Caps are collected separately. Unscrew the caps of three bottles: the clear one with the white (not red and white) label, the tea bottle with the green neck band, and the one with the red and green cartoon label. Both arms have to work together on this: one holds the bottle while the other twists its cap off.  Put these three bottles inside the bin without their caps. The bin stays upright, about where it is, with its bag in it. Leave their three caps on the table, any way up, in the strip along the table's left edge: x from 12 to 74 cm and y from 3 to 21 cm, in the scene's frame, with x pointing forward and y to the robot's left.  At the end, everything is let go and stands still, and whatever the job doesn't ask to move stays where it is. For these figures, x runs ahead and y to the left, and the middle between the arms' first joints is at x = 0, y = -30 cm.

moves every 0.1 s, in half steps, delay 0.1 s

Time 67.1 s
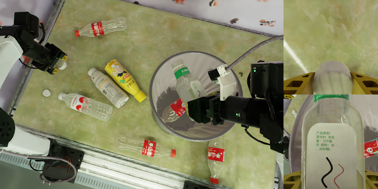C576 R535620275445579529583545534046 L420671325514598513557482580039

R503530495472528496490 L439584513500498529490
R506526498477522494490 L451566510499500525490
R502534501472524496490 L465568508500500521490
R501542502466528497490 L477574507502502516490
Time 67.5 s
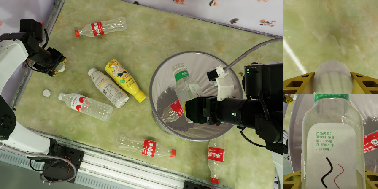C576 R534622274446580526584549523046 L415681327506599512557487581039

R499544504467526495490 L482572501499502513490
R496556507461530494490 L483550499499502511490
R494562510457534495490 L484522502501502512490
R493574510451538497490 L484508502501502512490
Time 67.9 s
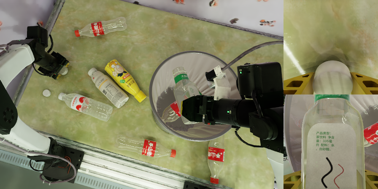C576 R533625272446582521584554506046 L414690327504599513557487581039

R493580512449540498490 L484508496499502511490
R490588517450540500490 L485508492496502509490
R488592524454540500490 L487508489496502509490
R481596535457540502490 L489508491496500509490
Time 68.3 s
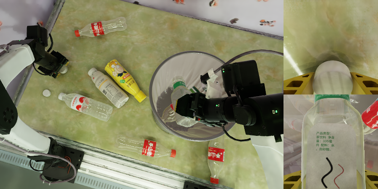C576 R531635272448585509582553478046 L413691328503599515558486580039

R474596541462540505490 L492506492496500507490
R476576540472530504490 L495502497
R477574538476528505490
R479568537478524504490
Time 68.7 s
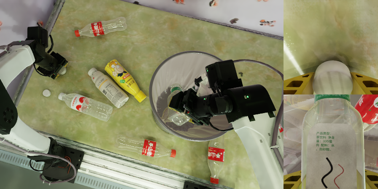C576 R529647274447585502576548456046 L411691327499599514558489581039

R480572533478522502490
R482564530482518501490
R486556525484516501490
R489550520487512499490
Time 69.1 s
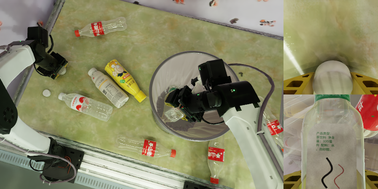C576 R526655277446584500570545445046 L411691327499599513558490581039

R490548517487510499490
R492548515487510499490
R493546512487508499490
R493544512489508499490
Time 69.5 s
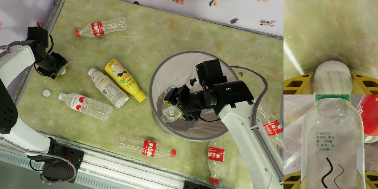C576 R526658279445583500567544440046 L411692327499599513558490581039

R493544512489506499490
R494542510489506497490
R494538510489504497490
R495534505491504496490
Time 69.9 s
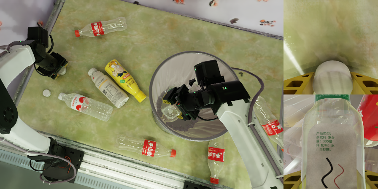C576 R525661280444583500565543437046 L411692327499599513558490581039

R495530505491502498490
R497528505493502498490
R497526505493502498490
R497526505493502496490
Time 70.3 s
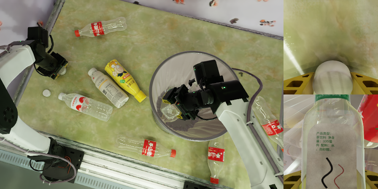C576 R525662280444583500564543436046 L411692327499599513558490581039

R499524502493502498490
R500516500
R502506501
hold
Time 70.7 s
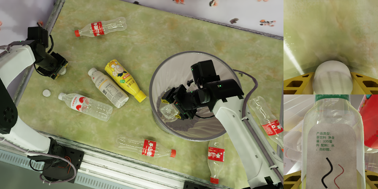C576 R525665280444583498564541435046 L411692327499599513558490581039

hold
hold
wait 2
R501500502501500498518 L500500500499500498518
R501500502501500498518 L500500500499500498518
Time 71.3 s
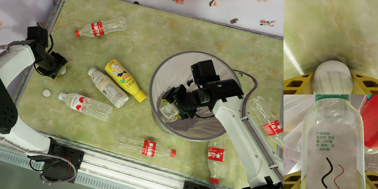C576 R524665280444583498564541435046 L411691328499599513558490581039

R501500502501500498513 L501500498499500498514
hold
hold
hold
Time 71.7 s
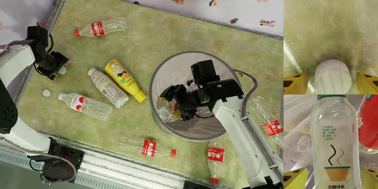C576 R524665280444583498564541435063 L411691328499599514558490581056

R511472495 L501490498
R521444486 L499478498
R521442486 L499478498
R520420488513492501500 L498466501
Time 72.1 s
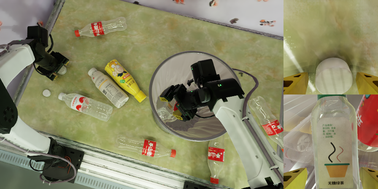C576 R525663280445584497564540435063 L411691328499599513558490581056

R523404492523484500500 L498456499
R521404494527484499500 L498454501
R516404498533480499500 L506442500504502499500
R514410498537476498500 L518430497501504496500
